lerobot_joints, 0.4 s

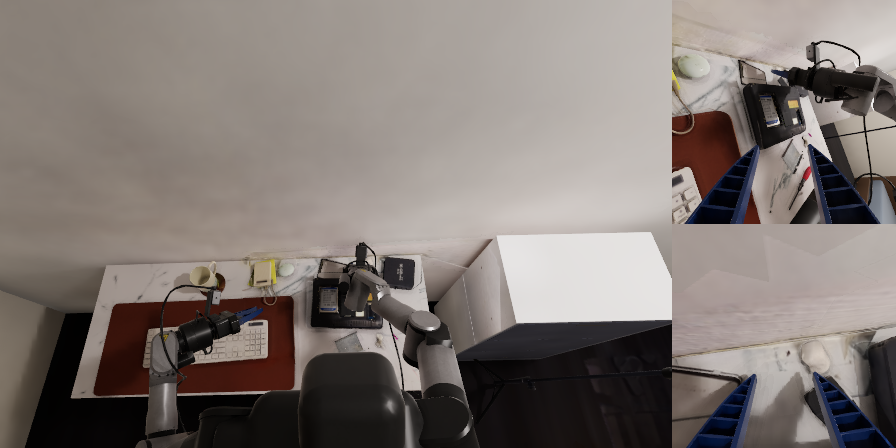R joints -58 -17 67 -47 -20 47 -17, 551 -103 28, 60 -7 -80, -11 -99 0, 54. L joints 7 41 15 -94 -71 -73 -63, 342 245 214, 44 -81 -38, -31 -53 79, 46. Camera 53 -17 1366, 46 0 -89, -3 -100 -2
{"right_j1.pos": -57.9, "right_j2.pos": -16.5, "right_j3.pos": 66.9, "right_j4.pos": -47.5, "right_j5.pos": -19.6, "right_j6.pos": 47.2, "right_j7.pos": -16.6, "right_grip.pos": 53, "left_j1.pos": 6.6, "left_j2.pos": 41.4, "left_j3.pos": 14.5, "left_j4.pos": -94.2, "left_j5.pos": -71.4, "left_j6.pos": -72.5, "left_j7.pos": -62.5, "left_grip.pos": 45}

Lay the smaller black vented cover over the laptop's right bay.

{"right_j1.pos": -57.5, "right_j2.pos": -18.5, "right_j3.pos": 66.9, "right_j4.pos": -49.9, "right_j5.pos": -21.1, "right_j6.pos": 47.5, "right_j7.pos": -18.2, "right_grip.pos": 11, "left_j1.pos": 6.6, "left_j2.pos": 41.4, "left_j3.pos": 14.5, "left_j4.pos": -94.2, "left_j5.pos": -71.4, "left_j6.pos": -72.5, "left_j7.pos": -62.5, "left_grip.pos": 44}
